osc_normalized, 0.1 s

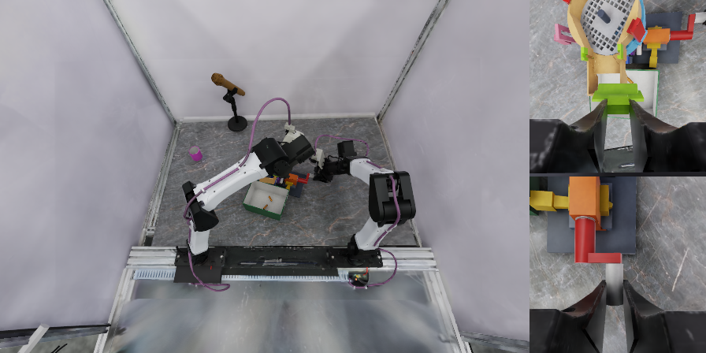R 342 -175 68, 25 73 -64, 95 -30 2, 18. L 261 -7 275, 64 -1 -76, -30 -92 -24, 22. Camera -173 0 971, 50 5 -87, 1 -100 -5

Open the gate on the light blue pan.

[0.000, 0.001, 0.003, 0.000, 0.000, 0.000, 1.00, 0.000, 0.000, 0.000, 0.000, 0.000, 0.000, 0.65]
